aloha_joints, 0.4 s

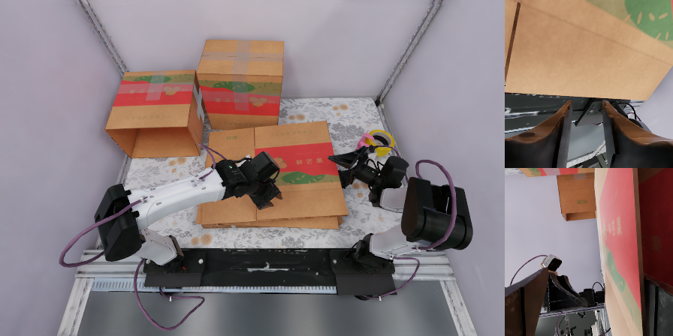R joints -18 88 19 49 -64 72, 299 -226 138, 65 74 -15, -10 -11 -99, 87. L joints -59 86 67 -42 -3 -90, 169 -22 154, 28 -38 -88, 46 -75 47, 30. Camera -113 29 855, 49 2 -87, 0 -100 -2
[-1.023, 1.506, 1.164, -0.739, -0.047, -1.563, 0.34, -0.315, 1.536, 0.325, 0.861, -1.125, 1.249, 1.00]

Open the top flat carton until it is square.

[-1.085, 1.614, 1.074, -0.473, -0.032, -1.617, 0.34, -0.315, 1.536, 0.325, 0.861, -1.125, 1.249, 1.00]
